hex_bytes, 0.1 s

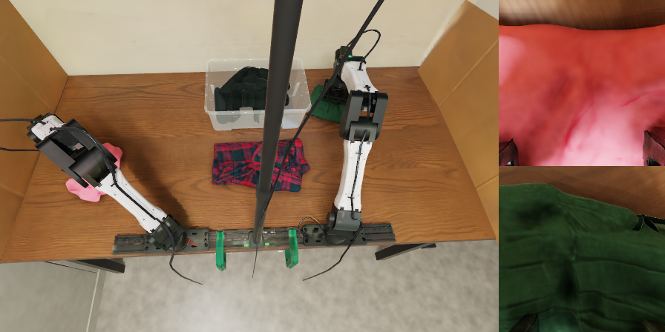R 343 839 740, 8 97 24, 94 0 -33, 52. L -549 846 434, -3 100 3, 35 -2 94, 72. Camera 893, 1 89 46, 100 -1 0

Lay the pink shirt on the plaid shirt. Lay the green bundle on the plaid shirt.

8008008008008008007337FC804801800800800390
